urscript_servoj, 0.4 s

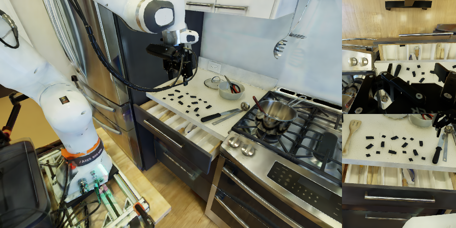R joints -6 -23 -4 -144 -6 126 -3, 422 -87 292, 6 -7 -100, 7 100 -6, 87. Camera -77 -525 638, 56 55 -62, 69 -72 -1
servoj([-0.1018, -0.3963, -0.0715, -2.5215, -0.1016, 2.2014, -0.0538])
rq_move(1)

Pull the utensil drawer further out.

servoj([-0.1065, -0.3152, -0.0890, -2.5394, -0.1005, 2.2949, -0.0721])
rq_move(125)
